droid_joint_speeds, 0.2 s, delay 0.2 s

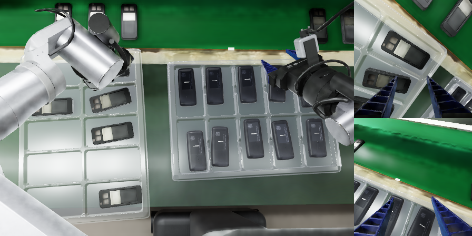R joints -13 -27 25 -110 -16 51 -77, 449 -108 99, 71 34 -62, 42 -91 -2, 73. L joints -57 70 -74 -90 74 50 11, 411 307 63, 22 -4 -97, 61 -78 17, 57. Camera 144 196 862, 18 -6 -98, -1 -100 6

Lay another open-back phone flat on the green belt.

[0.16, 0.01, 0.21, -0.22, 0.10, -0.10, -0.12, 0.28, 0.26, 0.33, 0.04, -0.34, 0.20, -0.14, -0.51, 0.46]
